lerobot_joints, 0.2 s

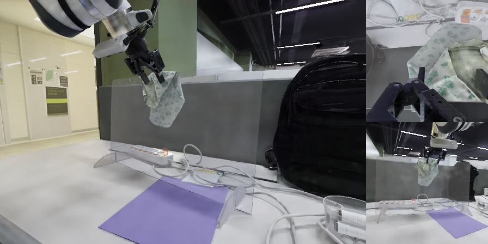R joints -28 -11 31 -141 -20 168 34, 601 36 365, 61 -13 -78, 19 98 -1, 70. Camera 86 -335 303, 89 45 -12, 45 -89 1
{"j1.pos": -27.6, "j2.pos": -10.9, "j3.pos": 30.8, "j4.pos": -140.8, "j5.pos": -20.4, "j6.pos": 168.1, "j7.pos": 33.7, "grip.pos": 79}

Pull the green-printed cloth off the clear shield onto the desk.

{"j1.pos": -29.7, "j2.pos": -8.0, "j3.pos": 32.3, "j4.pos": -138.8, "j5.pos": -23.7, "j6.pos": 168.8, "j7.pos": 36.3, "grip.pos": 73}
